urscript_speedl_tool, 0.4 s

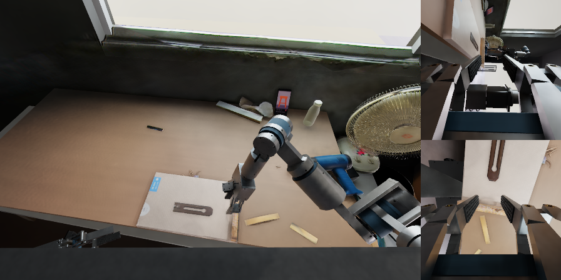R 62 712 287, -18 98 0, -3 -1 100, 48. L -322 696 186, 94 0 34, -1 -100 2, 47. Base. Camera 1020, -1 77 64, 100 1 0

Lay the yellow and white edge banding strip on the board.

speedl(in_tool([-0.260, -0.038, -0.052, 0.08, -0.02, -0.37]), a=5) # right
rq_move(142) # right
speedl(in_tool([0.000, 0.000, 0.000, 0.00, 0.00, 0.00]), a=5) # left
rq_move(124) # left
set_base([0.000, 0.000, 0.000])
